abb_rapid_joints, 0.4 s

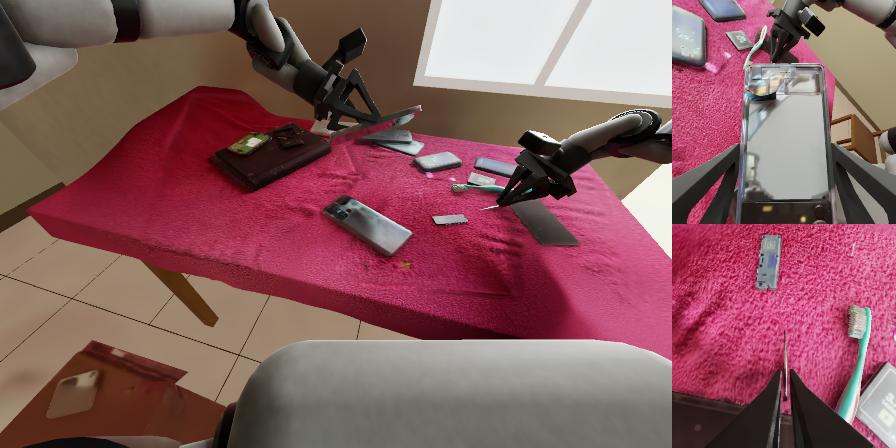R joints -78 72 -82 -78 43 -26 -82, 432 -286 19, -12 64 -76, 98 20 1, 7. L joints -95 36 -76 -73 84 44 -76, 481 0 155, -28 -85 -45, -77 -8 63, 72. Torso joints 339. Base. Camera 64 58 329, 70 -1 -72, 0 -100 1
T_ROB_R: MoveAbsJ [-78.4,71.9,-81.7,-78.3,42.6,-26.4,-82.4], vmax, fine, tool0;
T_ROB_R: g_MoveTo 7.0;
T_ROB_L: MoveAbsJ [-95.3,36.5,-76.3,-72.8,83.5,43.8,-76.1], vmax, fine, tool0;
T_ROB_L: g_MoveTo 72.0;
Set_torso [338.7];
Set_base [0.0,0.0,0.0];

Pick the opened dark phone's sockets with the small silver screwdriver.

T_ROB_R: MoveAbsJ [-78.5,71.9,-81.8,-78.3,42.5,-26.4,-82.5], vmax, fine, tool0;
T_ROB_R: g_MoveTo 26.1;
T_ROB_L: g_MoveTo 54.7;
